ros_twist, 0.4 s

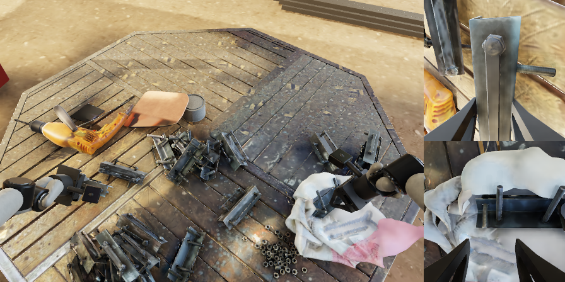R 435 -370 118, 22 30 -93, 59 -80 -12, 46. L 544 346 47, 54 -20 -81, -76 28 -58, 32. Camera 6 -22 879, 64 -2 -77, -3 -100 0

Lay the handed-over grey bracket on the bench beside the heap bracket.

right_twist: {linear: {x: 0.011, y: 0.015, z: -0.042}, angular: {x: 0.00, y: 0.00, z: 0.00}}
right_gripper: {position: 0.046}
left_twist: {linear: {x: 0.007, y: -0.002, z: 0.013}, angular: {x: 0.00, y: -0.02, z: 0.00}}
left_gripper: {position: 0.054}
